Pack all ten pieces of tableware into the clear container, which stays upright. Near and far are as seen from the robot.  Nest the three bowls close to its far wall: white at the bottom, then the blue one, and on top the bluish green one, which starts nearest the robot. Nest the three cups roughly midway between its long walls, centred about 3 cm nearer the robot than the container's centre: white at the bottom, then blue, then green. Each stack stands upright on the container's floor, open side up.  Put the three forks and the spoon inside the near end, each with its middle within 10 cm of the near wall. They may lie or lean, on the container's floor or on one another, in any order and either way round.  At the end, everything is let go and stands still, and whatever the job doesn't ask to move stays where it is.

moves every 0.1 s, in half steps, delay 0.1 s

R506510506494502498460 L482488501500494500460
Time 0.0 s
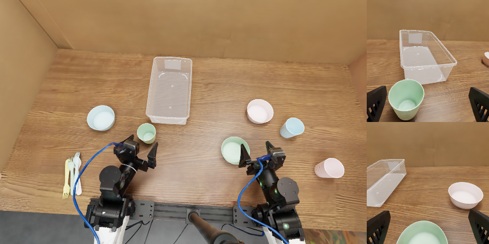C567 R563671302482517597598508517094 L468672304536521591593486467094

R513518511488504499460 L466478505498486500460
R514514519486502497470 L454474500496486502460
R510498525488498497487 L455466494498490504475
R505486534487492493494 L457464485496496504487
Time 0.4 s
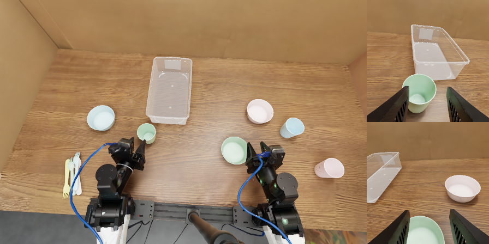C567 R565676304485526595599509513046 L460674304525527593596484478037

R501470540489488491500 L464470481494504506500
R498460548489482489500 L466472479493510507500
R498460552485480485500 L470472478493514509500
R499466558478476482500 L470470478491518511500
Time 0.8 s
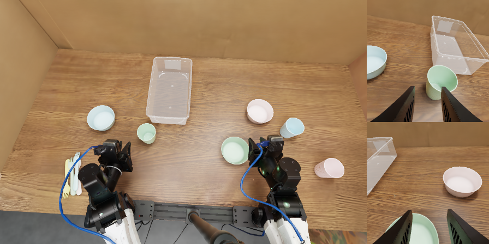C567 R567679310483540590599508515043 L449676301515539591598480492030

R499468560476474478500 L464470479493520517500
R503476564472474474500 L448472480490520525500
R506480570470474470500 L434478481488518531500
R504482574469470464500 L408488479477514538500
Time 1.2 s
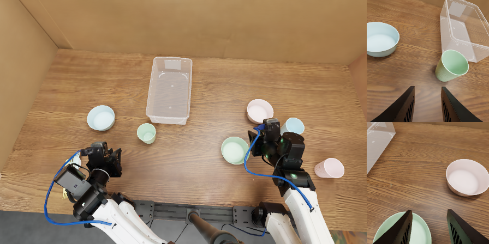C567 R567681317479563575597504525043 L440678295516555582597475498030

R500484574469468460500 L388502475465508541500
R508488576468470456500 L361518465451500538500
R512494575468470454500 L344534454439492535500
R518500577468474452500 L339546445434486527500
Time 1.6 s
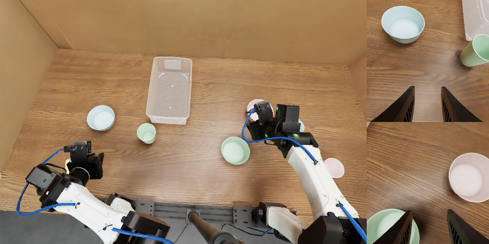C567 R568684326481585550592498539043 L423681291510573568599484503030

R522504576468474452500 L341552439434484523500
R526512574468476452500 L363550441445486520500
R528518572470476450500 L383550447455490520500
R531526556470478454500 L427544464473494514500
